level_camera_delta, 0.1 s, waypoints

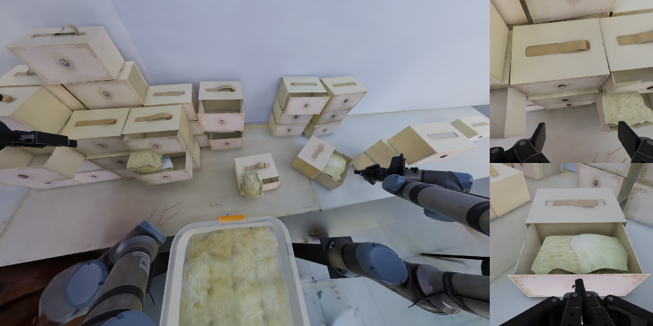R 639 649 326, -57 68 45, 63 0 78, 0. L -538 350 250, -5 88 47, 100 2 6, 88. Camera 785, 4 87 49, 100 -4 0

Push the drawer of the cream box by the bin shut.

R507544500500500501501
